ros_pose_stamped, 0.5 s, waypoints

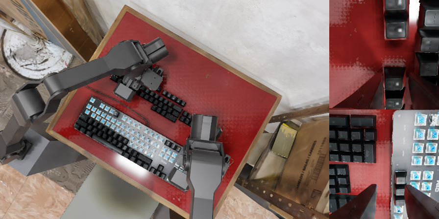R 295 -171 124, 4 3 -100, -100 -2 -4, 23. L 413 98 17, 2 0 -100, -100 -1 -2, 21. Camera 292 -84 890, 8 6 -99, 53 -85 0
right_pose: {position: {x: 0.2951, y: -0.1714, z: 0.1237}, orientation: {x: -0.716, y: 0.698, z: -0.005, w: 0.025}}
right_gripper: {position: 0.0225}
left_pose: {position: {x: 0.4129, y: 0.0981, z: 0.0168}, orientation: {x: -0.712, y: 0.703, z: -0.007, w: 0.007}}
left_gripper: {position: 0.0210}

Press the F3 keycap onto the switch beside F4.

right_pose: {position: {x: 0.2952, y: -0.1716, z: 0.1237}, orientation: {x: -0.716, y: 0.698, z: -0.005, w: 0.025}}
left_pose: {position: {x: 0.4127, y: 0.0972, z: 0.0158}, orientation: {x: -0.709, y: 0.705, z: -0.008, w: 0.002}}
left_gripper: {position: 0.0054}
